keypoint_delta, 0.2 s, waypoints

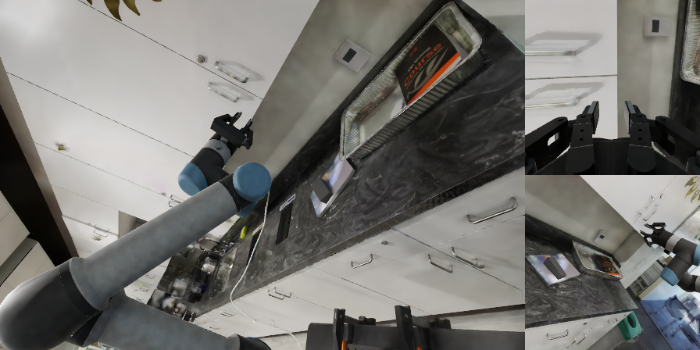R -213 43 785, 43 19 88, -9 98 -17, 30. Camera 733, -40 21 89, 47 88 0

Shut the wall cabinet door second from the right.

done
